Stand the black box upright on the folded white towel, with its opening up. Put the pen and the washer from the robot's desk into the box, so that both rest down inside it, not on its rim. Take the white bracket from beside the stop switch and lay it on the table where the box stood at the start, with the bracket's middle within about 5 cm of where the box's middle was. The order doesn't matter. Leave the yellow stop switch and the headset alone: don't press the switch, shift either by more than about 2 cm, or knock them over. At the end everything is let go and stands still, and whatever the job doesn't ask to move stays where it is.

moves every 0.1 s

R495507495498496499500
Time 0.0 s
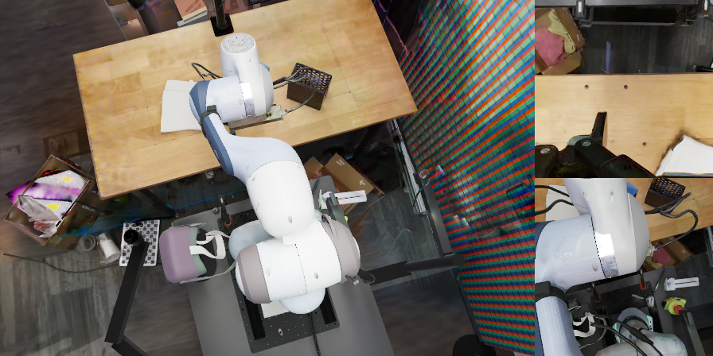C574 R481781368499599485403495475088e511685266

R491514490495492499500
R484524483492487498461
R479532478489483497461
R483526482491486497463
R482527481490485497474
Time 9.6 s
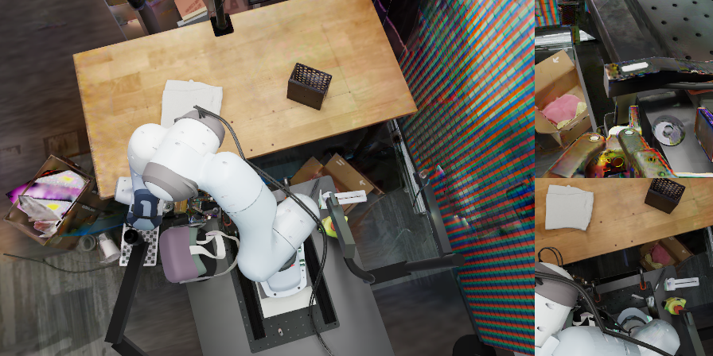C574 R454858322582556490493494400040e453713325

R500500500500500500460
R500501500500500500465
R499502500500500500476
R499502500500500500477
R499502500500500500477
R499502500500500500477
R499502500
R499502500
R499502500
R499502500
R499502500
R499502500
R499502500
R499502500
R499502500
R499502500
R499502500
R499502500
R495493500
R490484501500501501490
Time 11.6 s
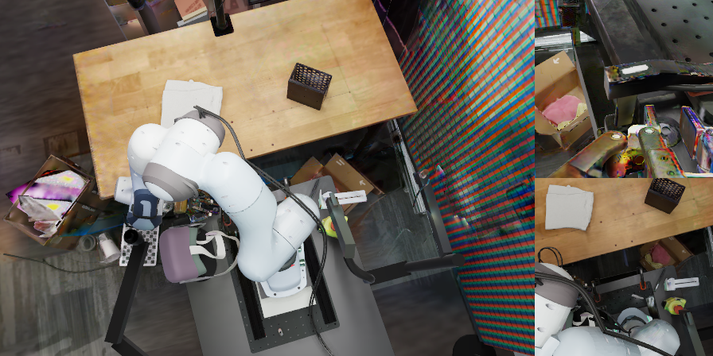C574 R454858322582556491493494400023e454712325

R486471504500504502490
R484457507500506503490
R494447514500511505490
R504441520500515506490
R517445524499518508490
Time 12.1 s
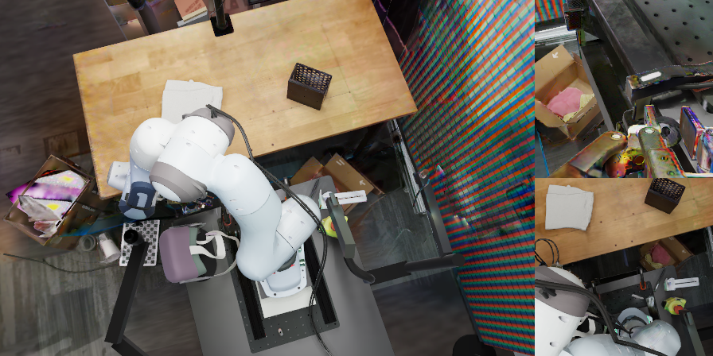C574 R449848328577562485483497402023e460705323

R528451525499519508490
R531460520498516507490
R531466518499516508490
R529469517500516509490
R525472514500515509490
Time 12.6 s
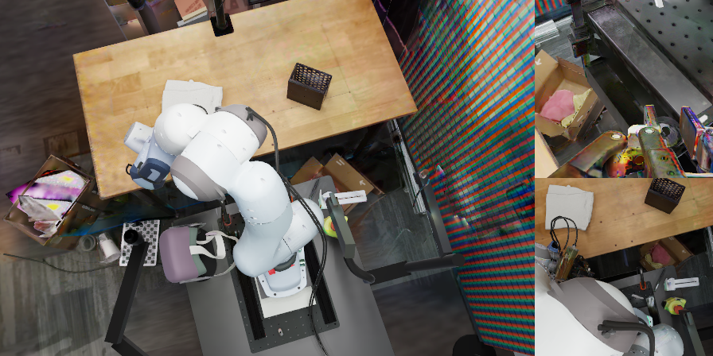C574 R459837340567569471462498408023e475695320

R525472517501516510490
R526472519501516510490
R523474516501515510490
R524474518502515510490
R524474519503516510490
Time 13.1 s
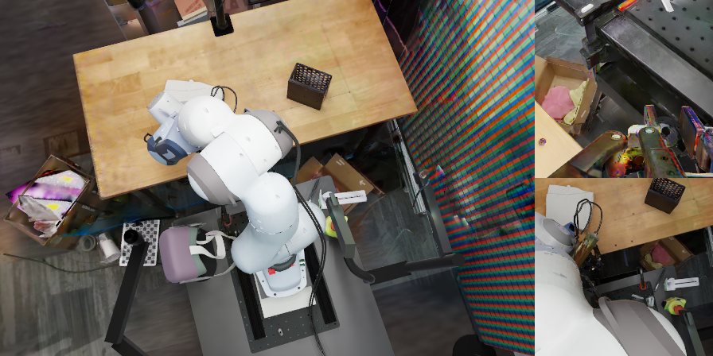C574 R469830351553576463444498417023e485690316

R521476516502515509490
R522476518503515509490
R522477520503516510490
R519479517503514509490
R521479519504515509490
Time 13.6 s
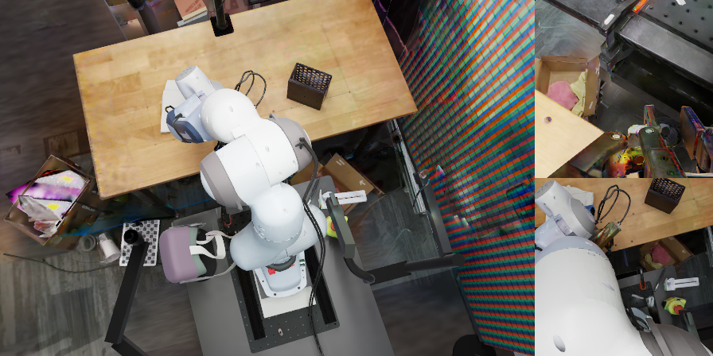C574 R479825362539582459429499430023e493687312

R521479522505516509490
R517480520504514509490
R518480523505515509490
R519480526505516509490
R516481524505514508490
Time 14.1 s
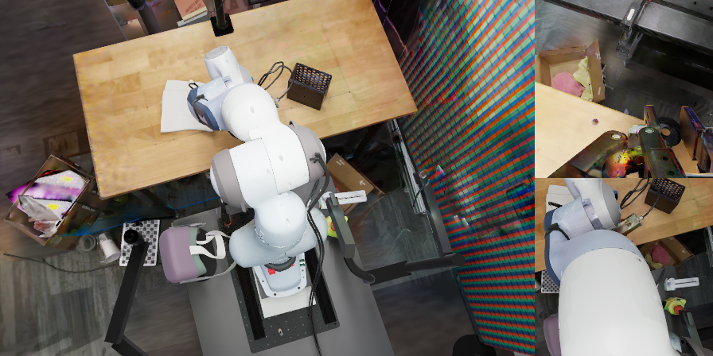C574 R489820372526588460416500445023e498685310

R518482526505515508490
R518482528506515507490
R515484525505514507490
R517484527506515506490
R518484529507516506490
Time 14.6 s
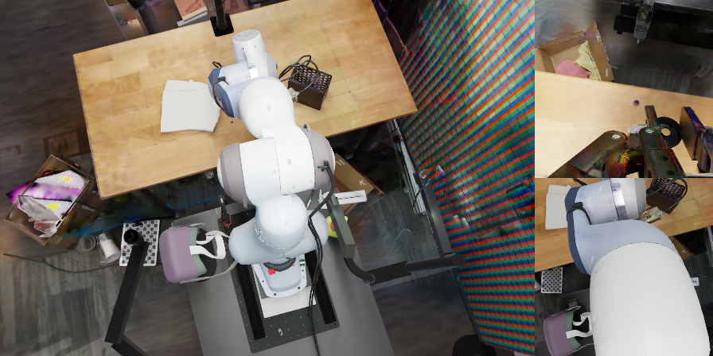C574 R499816384514593465408500462023e502685310

R516485527506515505490
R517486529506516505490
R518487531507518505490
R515490529506516504490
R517492531506517504490
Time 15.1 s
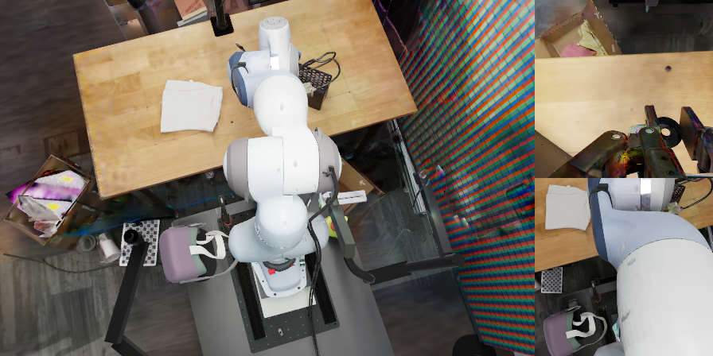C574 R509812395505596473402500481023e505685310

R518493534507517503490
R516495531506516503490
R518495533506516502490
R519495535506517502490
R517496533506515502490
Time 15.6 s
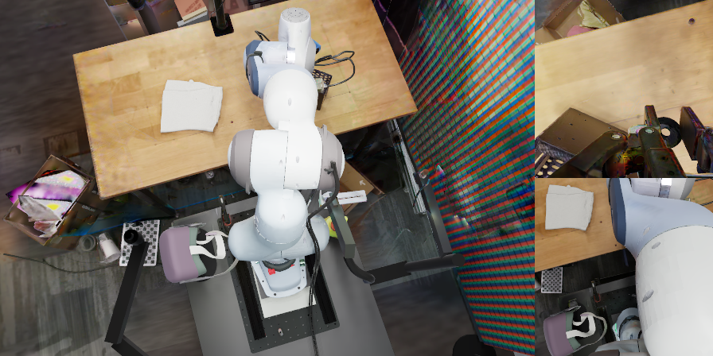C574 R518811407501599483400502501023e506686314

R519497535506516502490
R520498536507517502490
R517498533506516502490
R516499531505515501490
R514499528504513501490
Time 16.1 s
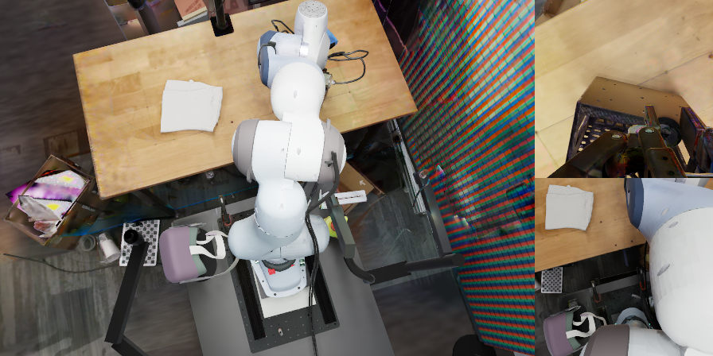C574 R528810418500600493402502521023e508688319

R511499526504511501490
R509499523503510501490
R505499518502508502490
R503499515502506502490
R502499513502505502490
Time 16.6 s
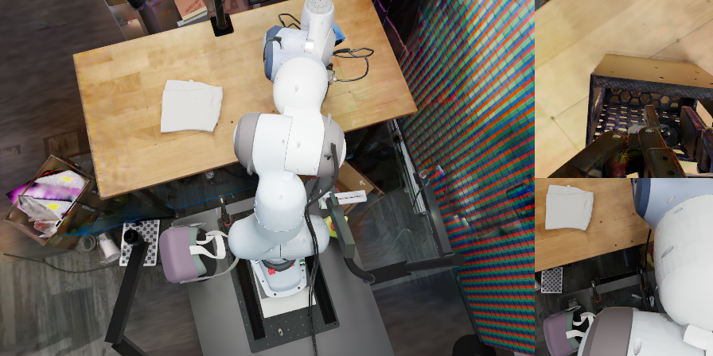C574 R533810425502600497405503531023e508690322

R501499512502505502490
R501499511501505503490
R501499511501505503490
R501499511501504503490
R500499509501503502490
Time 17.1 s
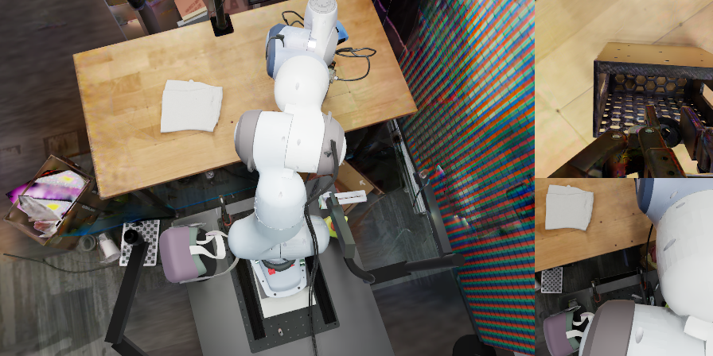C574 R535810428502600500407502536023e508691324

R498499507500502502490
R496499505
R495499504
R495499503
R495498502
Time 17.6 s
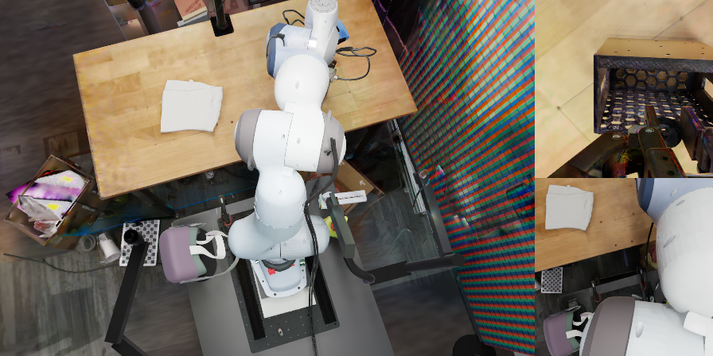C574 R536810429502600501407502538023e509691325

R495498502
R496499500
R496499499
R497500498
R498500498
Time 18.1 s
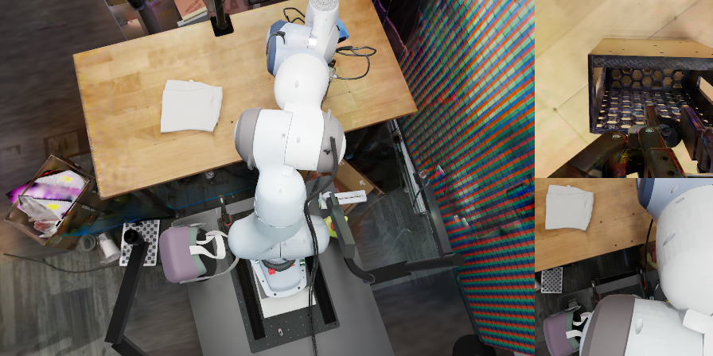C574 R535810429501600500408501539023e508691325

hold
hold
hold
hold
R500504501
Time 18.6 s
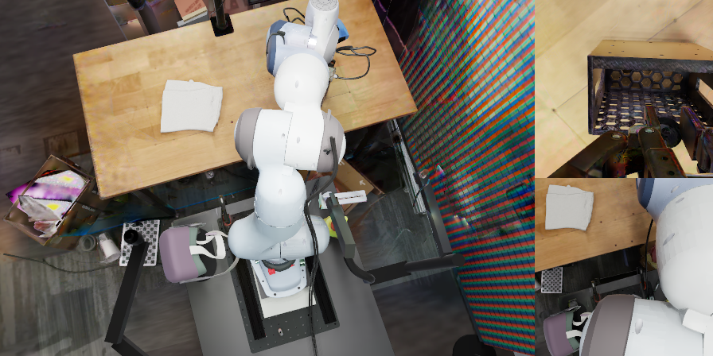C574 R534810429500600500407501538023e508692326

R501509502500501500490
R501521503
R502531505
R503542506
R503548506
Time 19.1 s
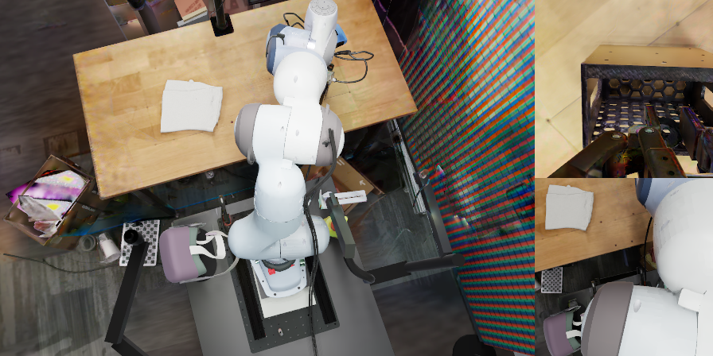C574 R534818429500600498408501538023e508694329

R503537505
R503534503
R503529503
R503527503503501500490
R503520502503501500490
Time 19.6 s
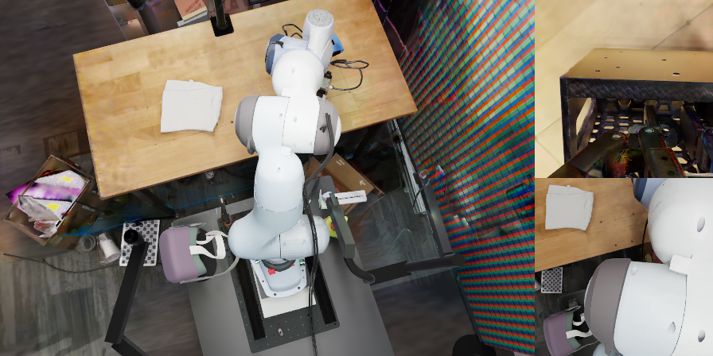C574 R534831430500600497408501538023e508699336

R503518502
R502515501
R502514501
R502513501
R502512501
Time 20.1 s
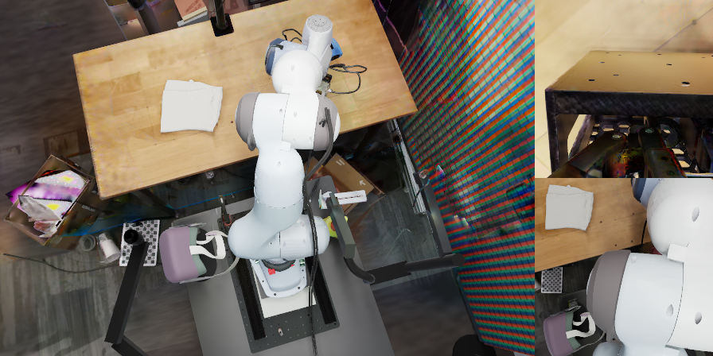C574 R534836430500600498408501539023e508701339

R503509501
R503509501
R502509501
R502509501
R502507501
